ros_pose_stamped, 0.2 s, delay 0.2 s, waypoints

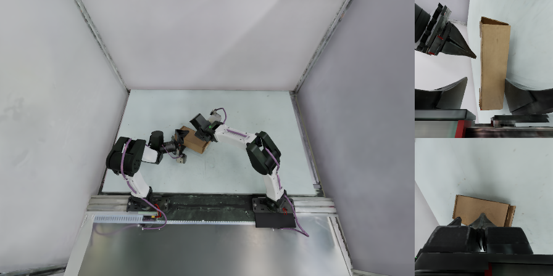R 359 60 89, 61 14 -78, -36 -83 -44, 0. L 344 134 67, 39 -87 -30, -37 16 -92, 88. Camera -179 2 985, 50 2 -87, 1 -100 -1
right_pose: {position: {x: 0.3594, y: 0.0599, z: 0.0893}, orientation: {x: -0.910, y: 0.249, z: -0.292, w: 0.159}}
right_gripper: {position: 0.0000}
left_pose: {position: {x: 0.3440, y: 0.1341, z: 0.0673}, orientation: {x: -0.274, y: 0.759, z: -0.588, w: 0.042}}
left_gripper: {position: 0.0881}

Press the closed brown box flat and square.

right_pose: {position: {x: 0.3561, y: 0.0553, z: 0.0734}, orientation: {x: -0.916, y: 0.245, z: -0.282, w: 0.145}}
left_pose: {position: {x: 0.3455, y: 0.1332, z: 0.0749}, orientation: {x: -0.272, y: 0.761, z: -0.588, w: 0.043}}
left_gripper: {position: 0.0884}
